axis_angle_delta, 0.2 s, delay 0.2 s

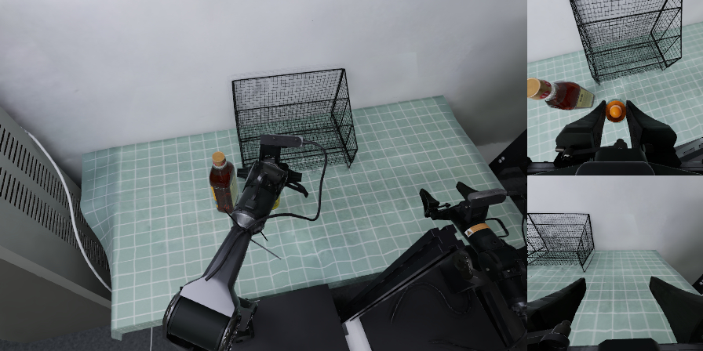R 182 -298 164, 96 -1 -27, -1 -100 1, 100. L 276 155 254, 55 -16 -82, -29 -96 -1, 30. Camera -142 257 940, 51 -11 -85, -20 -98 0

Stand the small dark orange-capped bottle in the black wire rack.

left position: 5.8 -3.0 4.6; rotation: -0.10 -0.42 -0.90 4.5; gripper: 0.0
